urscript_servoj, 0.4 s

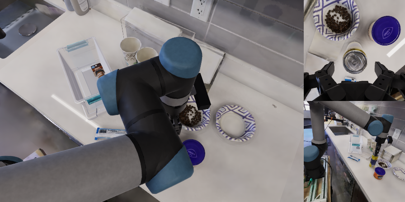R joints -206 -85 107 -113 -90 14, 510 -100 167, 0 0 -100, -65 -76 0, 79. Camera 302 -206 725, 35 29 -89, 65 -76 0
servoj([-3.5945, -1.4765, 1.8704, -1.9638, -1.5725, 0.2513])
rq_move(17)

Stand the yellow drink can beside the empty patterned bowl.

servoj([-3.5964, -1.4348, 1.9373, -2.0726, -1.5725, 0.2494])
rq_move(141)
